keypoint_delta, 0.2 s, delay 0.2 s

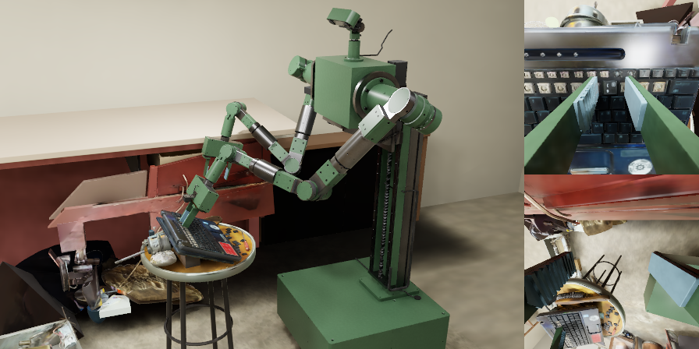R -192 781 2140, -26 96 -10, 89 28 36, 86. L -266 805 1734, -52 83 -19, -38 -3 92, 31. Camera 909, 0 34 94, 100 0 0

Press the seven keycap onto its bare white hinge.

R500500500500500500500500500 L519475511506502497502501505
